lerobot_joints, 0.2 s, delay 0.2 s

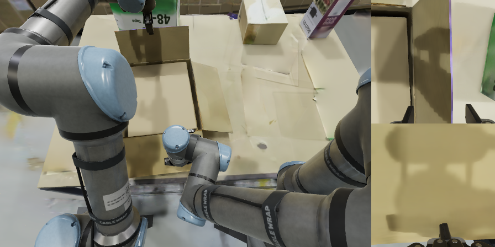R joints -18 -102 -138 -33 89 64, 251 9 126, 1 -5 -100, 12 -99 5, 0. L joints -92 -128 -61 -68 92 -99, 803 155 360, 24 3 -97, 96 13 24, 64. Camera 64 -4 900, 44 0 -90, 1 -100 1
{"right_j1.pos": -18.4, "right_j2.pos": -101.5, "right_j3.pos": -137.5, "right_j4.pos": -33.1, "right_j5.pos": 88.9, "right_j6.pos": 64.3, "right_grip.pos": 0, "left_j1.pos": -92.1, "left_j2.pos": -127.7, "left_j3.pos": -60.9, "left_j4.pos": -67.7, "left_j5.pos": 91.9, "left_j6.pos": -99.4, "left_grip.pos": 73}

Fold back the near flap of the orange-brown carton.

{"right_j1.pos": -17.9, "right_j2.pos": -102.4, "right_j3.pos": -137.5, "right_j4.pos": -32.1, "right_j5.pos": 88.4, "right_j6.pos": 64.8, "right_grip.pos": 0, "left_j1.pos": -92.6, "left_j2.pos": -128.2, "left_j3.pos": -60.2, "left_j4.pos": -68.1, "left_j5.pos": 92.0, "left_j6.pos": -99.9, "left_grip.pos": 73}
